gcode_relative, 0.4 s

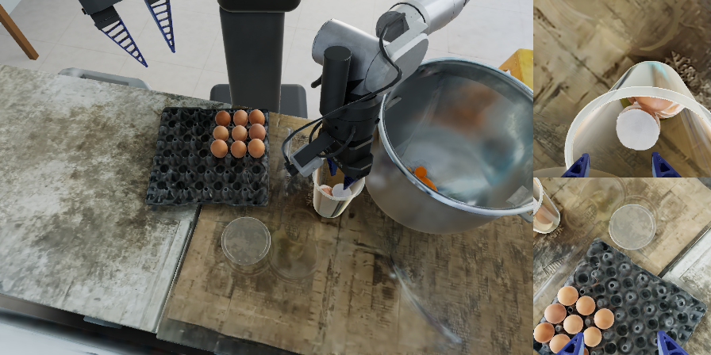R 414 -144 399, 41 35 -84, 55 -83 -8, 45. L 502 166 152, 20 2 -98, -85 -49 -19, 40. Camera 820 17 783, -46 0 -89, 0 100 0

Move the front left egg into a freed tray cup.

T1 G91 G1 X0.0 Y0.0 Z0.0 A0.0 B0.0 C0.0 S45.8
T2 G91 G1 X-2.7 Y-43.1 Z65.2 A-5.7 B-3.5 C-3.1 S39.4
